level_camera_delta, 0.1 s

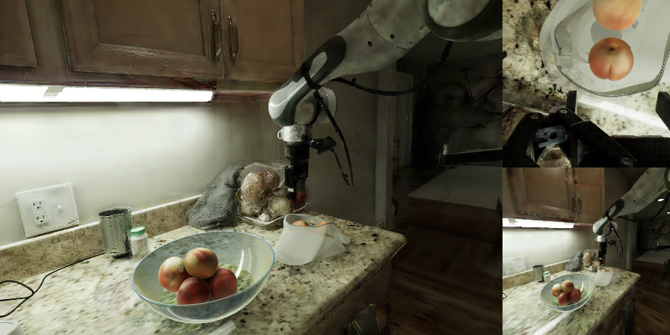R 130 234 809, -3 100 2, -49 1 -87, 78. Camera 380, -1 17 99, 100 7 0

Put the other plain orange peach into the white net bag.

R507495490497500497499
